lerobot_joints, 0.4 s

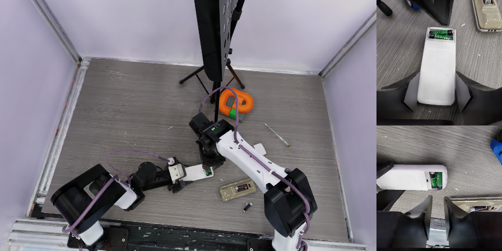R joints 39 116 91 -64 -1 25, 263 -64 60, 1 3 -100, 25 -97 -3, 20. L joints -39 108 19 69 29 10, 238 13 19, 34 -89 -29, -93 -36 0, 55. Camera 61 6 892, 40 2 -92, 7 -100 1
{"right_j1.pos": 39.4, "right_j2.pos": 115.7, "right_j3.pos": 90.6, "right_j4.pos": -63.5, "right_j5.pos": -0.7, "right_j6.pos": 24.8, "right_grip.pos": 23, "left_j1.pos": -38.7, "left_j2.pos": 107.8, "left_j3.pos": 19.1, "left_j4.pos": 69.5, "left_j5.pos": 28.7, "left_j6.pos": 9.8, "left_grip.pos": 64}

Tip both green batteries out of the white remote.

{"right_j1.pos": 39.7, "right_j2.pos": 116.3, "right_j3.pos": 90.2, "right_j4.pos": -64.5, "right_j5.pos": 0.0, "right_j6.pos": 25.2, "right_grip.pos": 22, "left_j1.pos": -38.4, "left_j2.pos": 108.5, "left_j3.pos": 18.8, "left_j4.pos": 68.5, "left_j5.pos": 27.2, "left_j6.pos": 10.7, "left_grip.pos": 18}
